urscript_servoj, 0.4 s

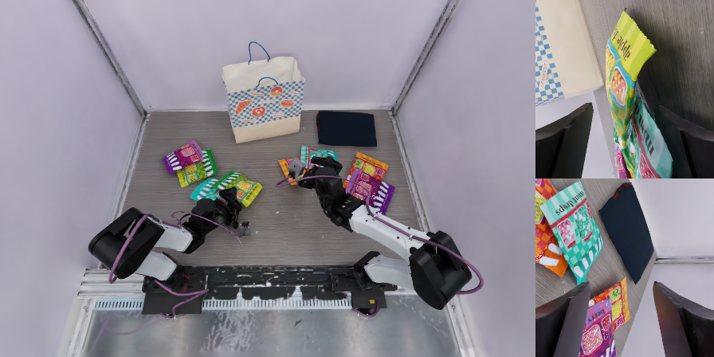R joints 36 67 33 10 27 -53, 337 -189 181, 93 11 -35, 37 -39 84, 60. L joints -35 83 9 49 6 88, 281 126 64, 66 -61 -43, -38 21 -90, 59. Camera -165 -12 972, 50 1 -87, 0 -100 -2
servoj([0.6211, 1.1742, 0.5796, 0.1827, 0.4741, -0.9304]) # right
rq_move(82) # right
servoj([-0.6169, 1.4554, 0.1503, 0.8551, 0.1105, 1.5299]) # left
rq_move(86) # left

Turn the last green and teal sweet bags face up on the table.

servoj([0.6211, 1.1742, 0.5796, 0.1827, 0.4741, -0.9323]) # right
servoj([-0.5742, 0.8819, 0.1266, 0.2514, 0.1451, 1.5082]) # left
rq_move(81) # left
